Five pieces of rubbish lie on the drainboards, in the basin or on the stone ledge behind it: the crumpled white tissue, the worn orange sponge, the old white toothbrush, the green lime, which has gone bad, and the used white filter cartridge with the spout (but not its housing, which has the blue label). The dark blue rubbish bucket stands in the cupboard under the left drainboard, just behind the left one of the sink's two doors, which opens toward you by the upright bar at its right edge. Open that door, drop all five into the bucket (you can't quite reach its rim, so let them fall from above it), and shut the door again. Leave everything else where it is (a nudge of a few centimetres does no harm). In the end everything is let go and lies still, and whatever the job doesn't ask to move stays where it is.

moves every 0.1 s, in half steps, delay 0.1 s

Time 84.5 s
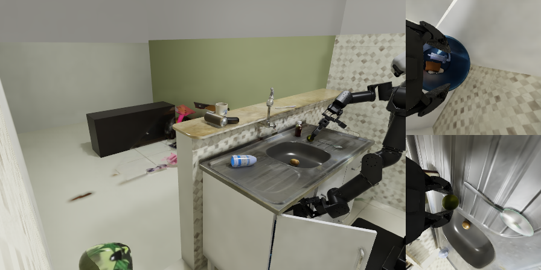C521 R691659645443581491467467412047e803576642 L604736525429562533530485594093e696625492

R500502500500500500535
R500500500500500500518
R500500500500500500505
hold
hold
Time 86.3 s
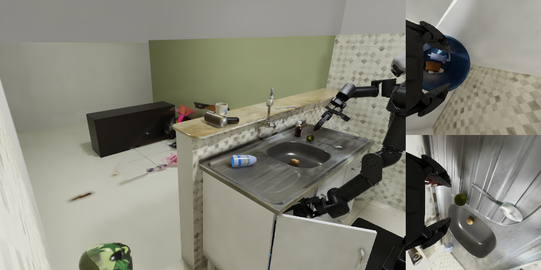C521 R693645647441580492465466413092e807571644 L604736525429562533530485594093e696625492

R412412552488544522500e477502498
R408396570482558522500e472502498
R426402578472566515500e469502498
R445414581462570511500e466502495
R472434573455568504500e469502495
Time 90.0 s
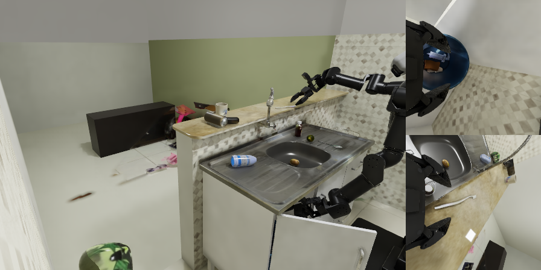C521 R667607690426567496495501600092e778562638 L606735526429560536532482593093e699625490

L566478471519512507500e561506439
L575464458520512508500e574500425
L582444446521514509500e584492414
L586424436523516514500e591480407
L587404423519516518500e591466404
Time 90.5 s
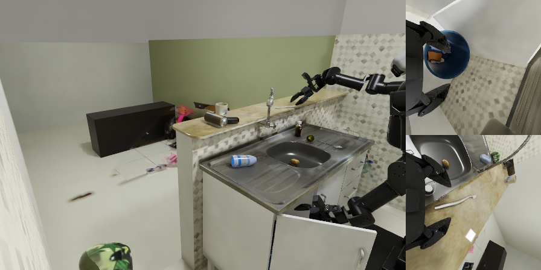C521 R667607690426567496495501600092e778562638 L623724520431546556546468583093e715624474

L587390420516518518500e592454406
L587374420513520521500e590442409
L580364419512520522500e583432416
L580366427508522521500e574426425
L573370437503522520500e566424436
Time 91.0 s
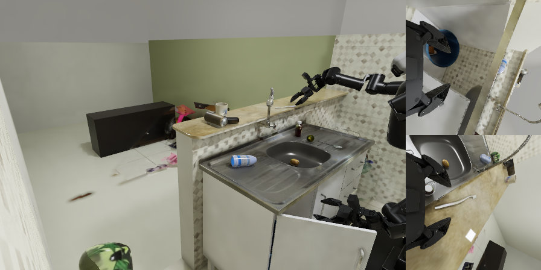C521 R667607690426567496495501600092e778562638 L644694503437524574566467568093e736612452

L567382450502520518500e557428446
L556400462500516514500e544436459
L543426475499514510500e530450471
L525454485499508507500e517470483
L508480491e506488494
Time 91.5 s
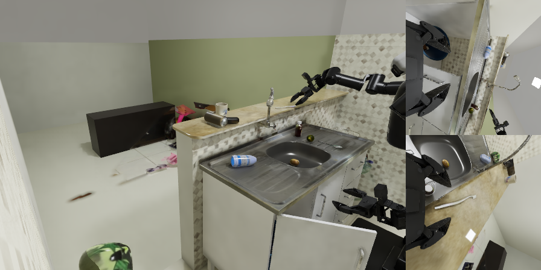C521 R667607690426567496495501600092e778562638 L658669494446516583579476556093e747598442

L503496497
hold
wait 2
L494482530503510508500e489510503
L484436601506538528500e465532511
L480386675510568554500e434558523
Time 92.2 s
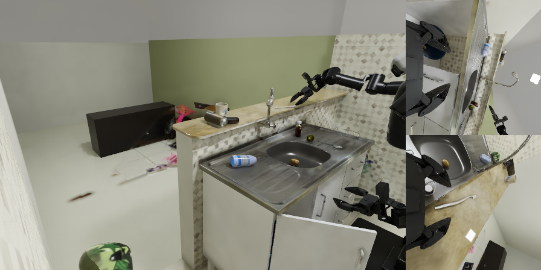C521 R667607690426567496495501600092e778562638 L659666498452512587584479549093e746598442

L485356698506584572500e412570535
L499364673499582579500e403566541
L502394620493564571500e415550538
L497436567493538548500e441530527
L495472526498514520500e475512512
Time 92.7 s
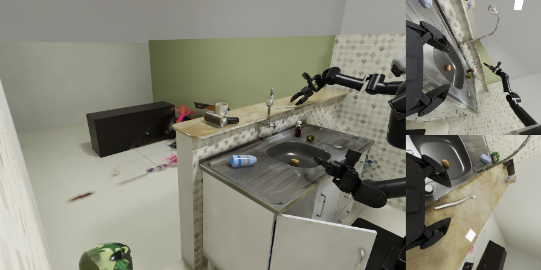C521 R667607690426567496495501600092e778562638 L660638536511504599594532488093e728611449

L497492506
hold
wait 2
L502504510500502500500e494504506
L509512539500508494500e486514517
L519524582498514487500e474528536
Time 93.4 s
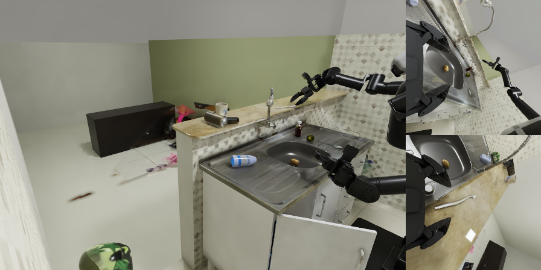C521 R667607690426567496495501600092e778562638 L660637540516505599592536484093e724614452

L531530621497522483500e462538555
L545530656495528482500e450544573
L560526678491536483500e440544589
L574518692485540486500e430538602
L583508695481542493500e424530612
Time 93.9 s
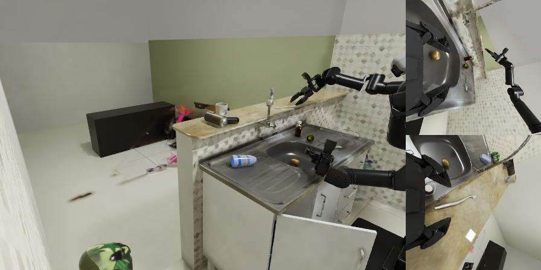C521 R667607690426567496495501600092e778562638 L671646574538509592590519461093e714622468

L588504689476542502500e420518619
L585500675471540513500e418502624
L573498652468534522500e418488624
L556496630467528529500e421474618
L532498608467520535500e426462609
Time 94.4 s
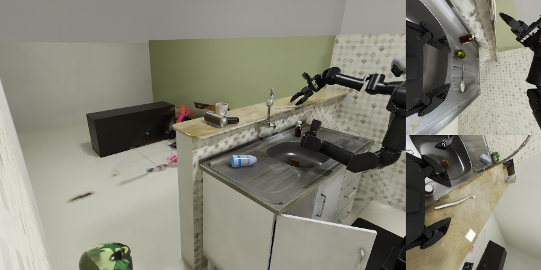C521 R667607690426567496495501600092e778562638 L690649616563535570572509431093e695624496

L508494590470512540500e433454599
L488492571474506542500e441450585
L473488557478502540500e451450572
L466488542484498534500e460454556
L470486529491496527500e473464537
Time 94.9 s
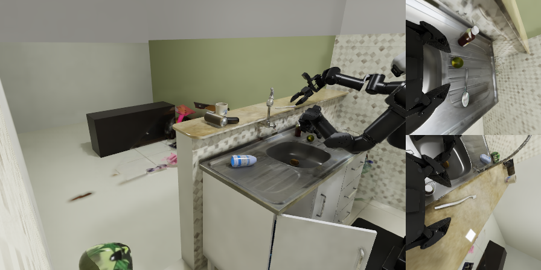C521 R667607690426567496495501600092e778562638 L689648635549569553564513424093e680614518

L478492515495498517500e484478520
L492496506497500509500e493490510
L496500502
hold
hold
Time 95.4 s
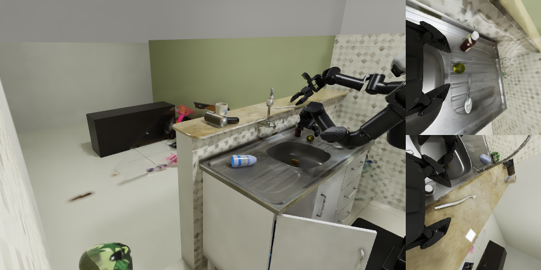C521 R667607690426567496495501600092e778562638 L685647638541575551563517424093e677609523

hold
L503510506500500500493
L509518511500500500493
L515524517500500500494
L517524517
L515522514
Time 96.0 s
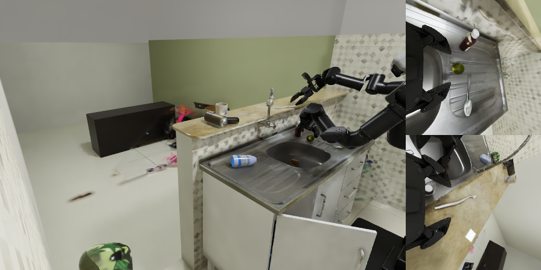C521 R667607690426567496495501600092e778562638 L687650640541576551563517425086e678610524

L513520515
L513522515e499494510
L515522517e496492510
L513524512
L513524512
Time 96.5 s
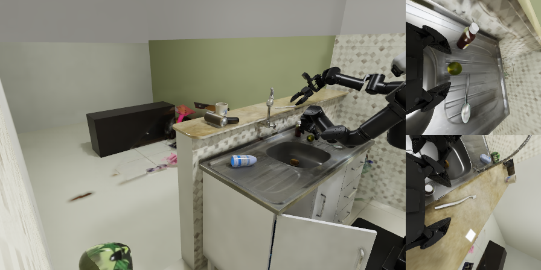C521 R667607690426567496495501600092e778562638 L690655644540576551564517425086e680609527

L516522515
L510514510
L509510508
L507510510e492490506
L504508507500500500460e490490504
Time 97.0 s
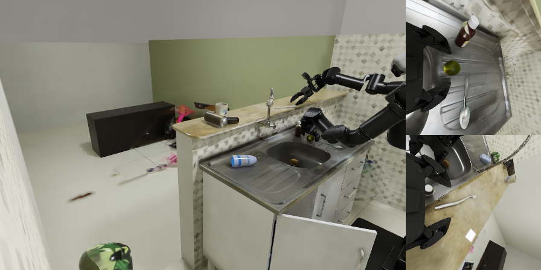C521 R667607690426567496495501600092e778562638 L693659647541575551564517425086e681609529

L497504500499500501460
L497502500500500500460
L500500500500500500460
L500500500500500500460
L500502500500500500460
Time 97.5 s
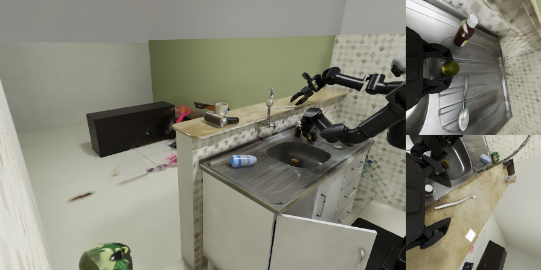C521 R667607690426567496495501600092e778562638 L693660647541575551563517424044e680608529

L500502500500500500460
L500502500500500500460
L500486500
L500472500
L500442500
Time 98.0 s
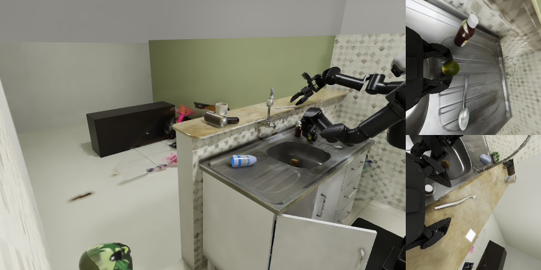C521 R667607690426567496495501600092e778562638 L693659647541576551563517425044e680608529

L500420503
L499408507
L499408507e472468512
L497442506e479476508
L497476503
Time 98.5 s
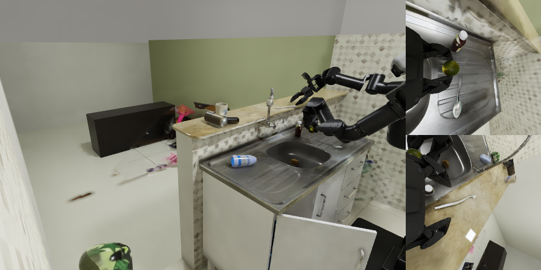C521 R667607690426567496495501600092e778562638 L693642647541576551564516425044e676604531

hold
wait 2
L503500497500500497490e501504499
L511504488501502493490e504512487
L519510474504506484490e508526472
L526514458506510476490e513538454
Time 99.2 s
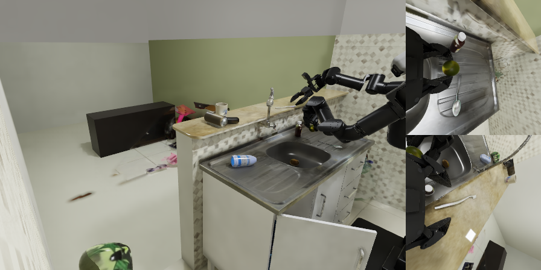C521 R667607690426567496495501600092e778562638 L694641646544574551563516424044e676604529

L521516443509510470490e520546439
L518512429512508467490e525550424
L508512414515506467490e530552410
L496510400519506468490e534548397
L481508383521502473490e540542389
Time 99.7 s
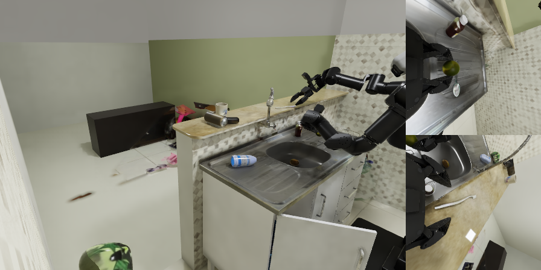C521 R667607690426567496495501600092e778562638 L700643629566553553558509419044e681615511

L470508369521500478490e542532380
L464504358521498484490e545520377
L459504348520496491490e548508374
L458502341520496499490e548496374
L461500341517496505490e545484380
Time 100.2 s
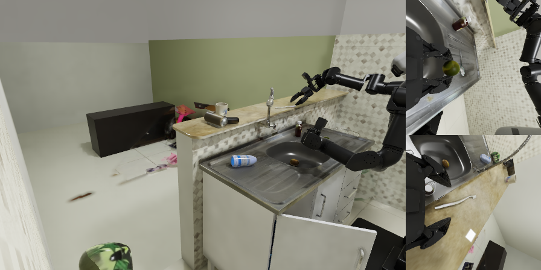C521 R667607690426567496495501600092e778562638 L694643595573532560558516420044e691621483

L466498344514496511490e542474389
L474494354512498514490e538466399
L480490368507500515490e530462413
L484488389506500517490e525462427
L489488410505502515490e520466441
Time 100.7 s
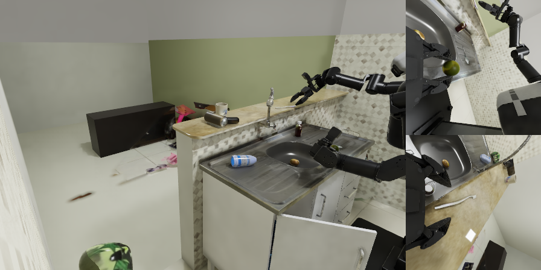C521 R667607690426567496495501600092e778562638 L687641559570532564556532423044e700615458

L495492432503502511490e514474459
L496494460502500507490e509484476
L498498482e504492490
L498498496
hold
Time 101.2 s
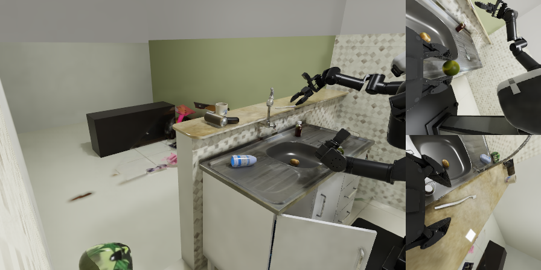C521 R667607690426567496495501600092e778562638 L686640547568536564553537423044e704610450

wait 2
L503502497503494491490e510500496
L504510490511474471490e539498485
L498530470517444447490e581492470
L480560431517416430490e616480459
L457592377508394428490e633462456
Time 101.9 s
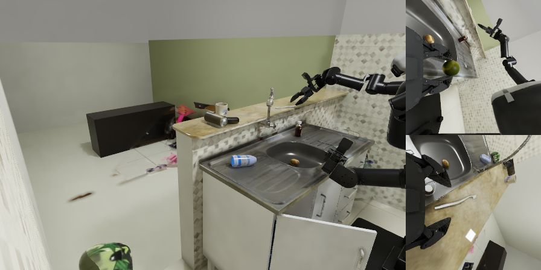C521 R667607690426567496495501600092e778562638 L684641544553512584579528446044e714608446

L449616316496382435490e636446458
L462622270484386447490e625436467
L487604270478406462490e598440478
L507566336480440478490e562456487
L511526428490476490490e528478494
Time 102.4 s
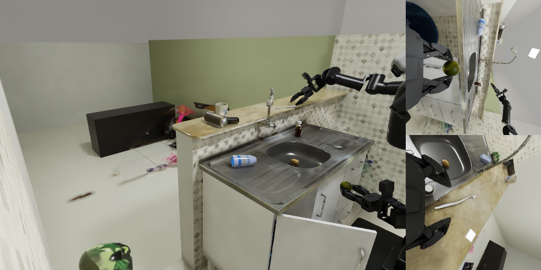C521 R667607690426567496495501600092e778562638 L674665498468510594593487533044e741597438

L505504486
hold
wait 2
L494508503e497506503
L479528510498494496490e490520510
L458558521498488490490e481536520
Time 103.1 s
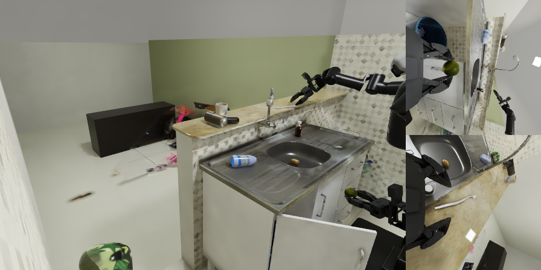C521 R667607690426567496495501600092e778562638 L673668493461514591590486541044e743596439

L440586534497484486490e470554532
L423610546494478483490e457568545
L410626557491476483490e446574557
L404636566488476480490e435576568
L394640573484476479490e427572577
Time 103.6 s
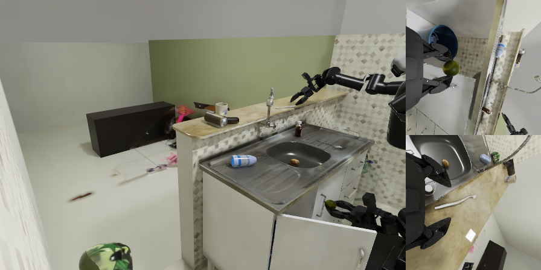C521 R667607690426567496495501600092e778562638 L656694501448526581578477558044e734609449

L392638576480476481490e420566587
L390628575477476484490e415556593
L393612569473478485490e412544596
L395594561470480488490e415530593
L397572551470480491490e416518591
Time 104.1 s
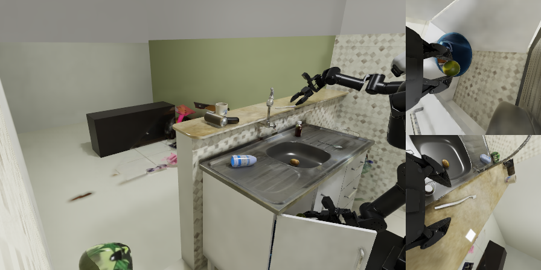C521 R667607690426567496495501600092e778562638 L630728517438552559559481579044e715623469

L405554539470484494490e422508585
L417534529473486496490e431500575
L431518517477488498490e445494561
L449508513483492498490e459494544
L466502507490496499490e472494529
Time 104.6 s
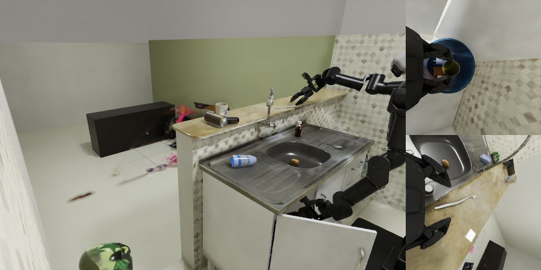C521 R667607690426567496495501600092e778562638 L610739523434566536546498589044e699625487

L486500503e485496516
L496502499
hold
hold
hold
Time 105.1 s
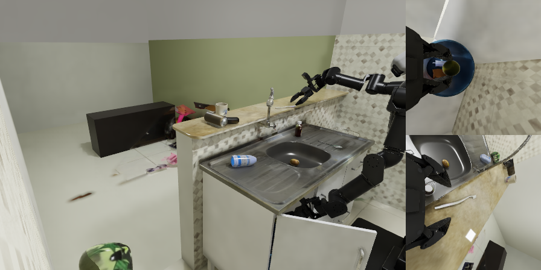C521 R667607690426567496495501600092e778562638 L607740524434568533545500589044e696624490

L499498501500500503540
L499498501500500503540
L501502501500500500540
L503502500499500499529
L501500499500500500515
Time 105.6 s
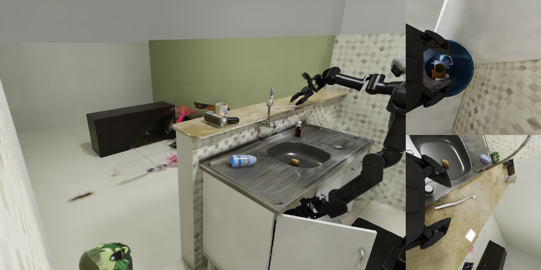C521 R667607690426567496495501600092e778562638 L607739524434567533545501589081e696624491

L500498497500500500507
L501502496
hold
hold
hold
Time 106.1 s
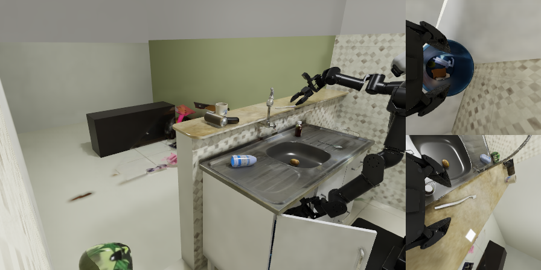C521 R667607690426567496495501600092e778562638 L607739524434567533545501589092e696624490

hold
hold
hold
hold
R496502499500500500460
R493506499500500500460
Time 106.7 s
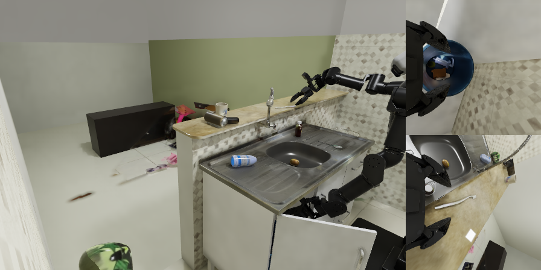C521 R667607690426567496495501600090e777562638 L607739524434567533545501589092e696624490

R490506499501500501460
R490508499503500500472
R490510499501500499487
R490510499500500500494
R492508500
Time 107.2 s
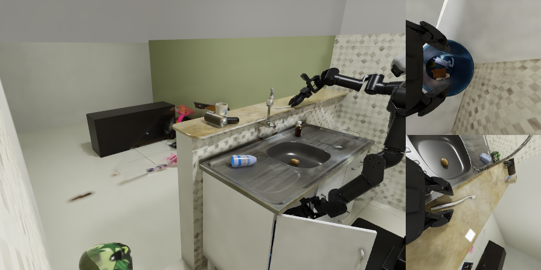C521 R664608689426567496495500600043e775563637 L607739524434567533545501589092e696624490

R492508500
R493508499
R497506500
R499508501
R501510501
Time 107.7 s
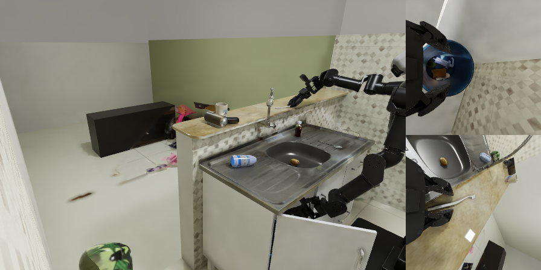C521 R662609689426567496495500600042e773563636 L607739524434567533545501589092e696624490

R501512501
R501514501
R501514501
R501514499
R500512500
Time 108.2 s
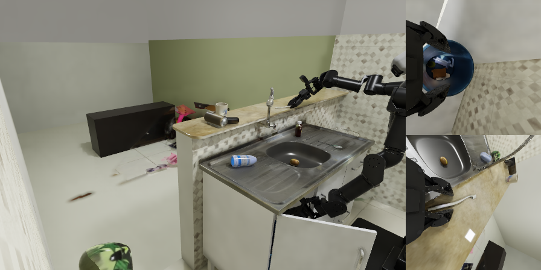C521 R662611689426567496495500600042e773563635 L607739524434567533545501589092e696624490

R503514500
R504518501
R500500500
R500500500500500500500
hold
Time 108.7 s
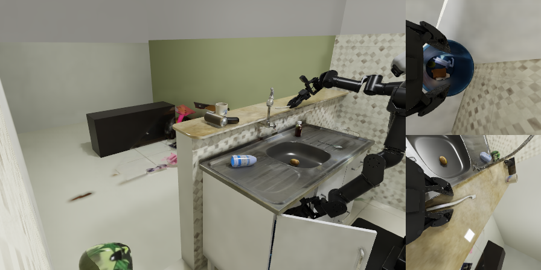C521 R662611689425566496494500600042e773564635 L607739524434567533545501589092e696624490

hold
R503500503500500500460
R503496503500500500460
R501498501500500500467
R501500501500500500487
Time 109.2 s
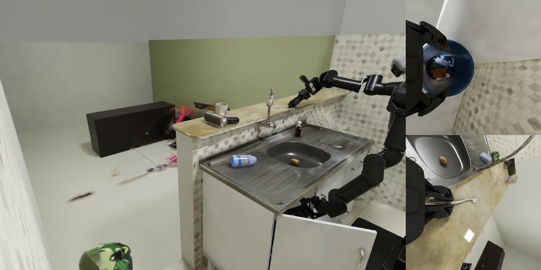C521 R661611689425566496494499600011e773563635 L607739524434567533545501589092e696624490

R501478501500500500491
R501458501500500500491
R500414503501500501491
R499386501
R497416503
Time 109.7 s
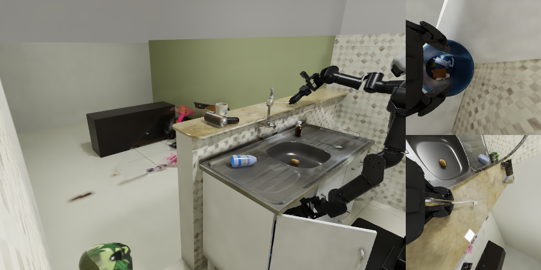C521 R662601689426567496494500600010e773559636 L607739524434567533545501589092e696624490

R497466500
R501504499
hold
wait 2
R501506496501496501491e504506501
R504516479506482503491e520522511
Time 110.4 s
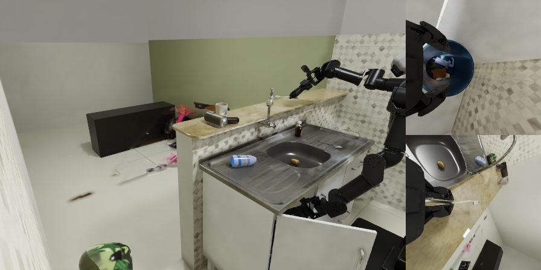C521 R662593689425566496494499600010e773555636 L607739524434567533545501589092e696624490

R514534453510462504491e539542517
R531556424513448504491e557558521
R551578400514440502491e573568522
R572590381513434498491e577566518
R586592378511436494491e571558509
